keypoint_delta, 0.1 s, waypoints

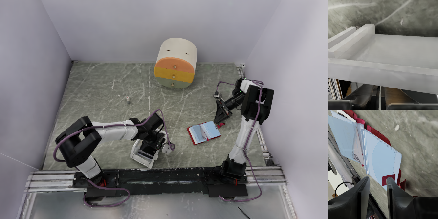R 324 900 474, -74 61 -29, 57 79 22, 23. L -8 918 356, 45 89 2, -47 25 -85, 0. Camera 938, 4 86 51, 100 -4 0

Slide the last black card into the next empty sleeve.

R499499500498498499504505501 L499497498496502497496503497
